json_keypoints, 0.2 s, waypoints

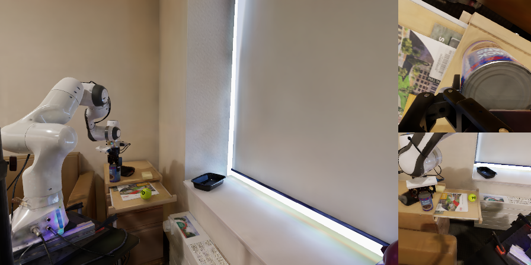R 595 333 73, -1 -1 -100, 18 98 -1, 74. Camera -374 -823 518, 88 45 -12, 46 -89 2
{"arm": {"points": [596.6, 334.0, 192.5, 586.8, 286.5, 73.0, 603.8, 379.5, 72.1]}}

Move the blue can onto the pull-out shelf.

{"arm": {"points": [593.6, 333.8, 189.5, 586.8, 306.2, 69.8, 596.7, 359.9, 69.2]}}
